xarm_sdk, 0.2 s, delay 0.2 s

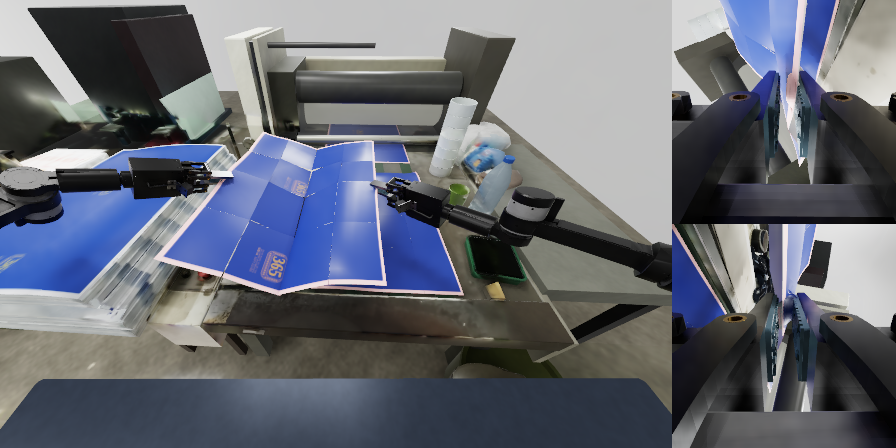R 667 -116 252, 71 69 -16, 1 21 98, 9. L 669 318 285, 62 -68 -39, 3 52 -85, 9. Base. Camera 110 1 647, 71 0 -70, 0 -100 -1
right.set_servo_cartesian([666.9, -116.2, 252.1, 99.1, 8.5, 135.5])
right.set_gripper_position(87)
left.set_servo_cartesian([668.6, 318.3, 284.9, -114.3, 20.3, -146.3])
left.set_gripper_position(87)
base.move(0.0, 0.0, 0.0)

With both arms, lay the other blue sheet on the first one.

right.set_servo_cartesian([675.5, -135.0, 241.1, 99.8, 9.4, 135.7])
right.set_gripper_position(0)
left.set_servo_cartesian([676.5, 299.5, 274.8, -113.8, 19.6, -145.9])
left.set_gripper_position(0)
base.move(0.0, 0.1, 0.0)
